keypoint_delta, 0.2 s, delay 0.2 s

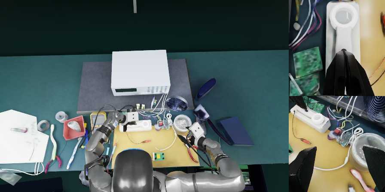R 201 880 219, -60 58 56, 74 14 65, 60. L -53 995 299, 58 82 2, 5 -1 -100, 0. Camera 1067, 0 90 43, 100 0 0

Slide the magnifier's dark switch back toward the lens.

R500500500504501503497499497 L501511498497501500497501500
